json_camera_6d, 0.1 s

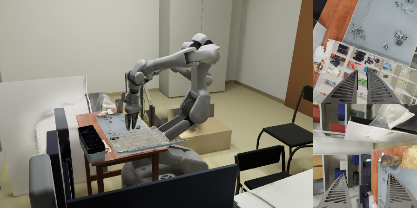R -185 -171 2127, -87 46 -18, 34 82 46, 119. L -158 145 1704, -12 90 41, 73 -20 65, 26. Camera 809, 0 -94 -34
{"right": {"position": [-0.185, -0.171, 2.127], "rotation": [-0.357, -0.339, 0.870, 0.345, 0.818, 0.460], "gripper": 0.119}, "left": {"position": [-0.158, 0.145, 1.704], "rotation": [-0.672, -0.375, 0.639, 0.732, -0.202, 0.651], "gripper": 0.026}}

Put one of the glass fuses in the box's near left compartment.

{"right": {"position": [-0.185, -0.171, 2.127], "rotation": [-0.357, -0.339, 0.870, 0.345, 0.818, 0.460], "gripper": 0.119}, "left": {"position": [-0.198, 0.142, 1.735], "rotation": [-0.742, -0.376, 0.555, 0.656, -0.239, 0.716], "gripper": 0.026}}
